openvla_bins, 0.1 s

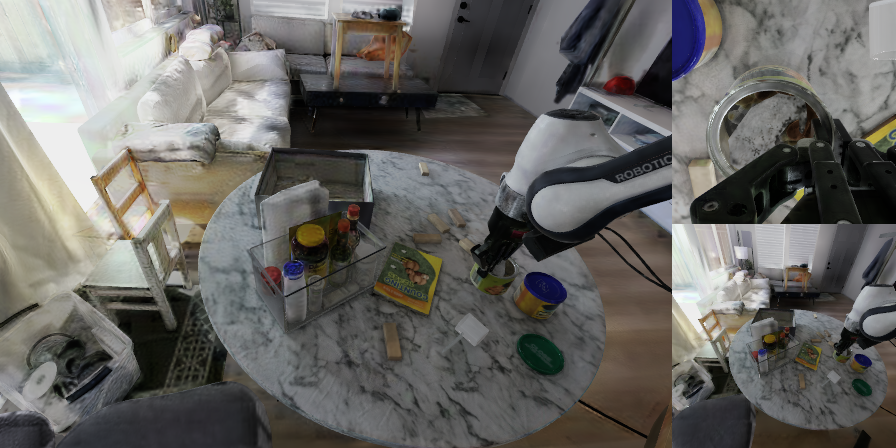R 318 100 697, -7 76 64, -90 23 -38, 9. Camera 596, 7 -77 -63

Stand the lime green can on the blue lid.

144 127 127 127 134 132 1
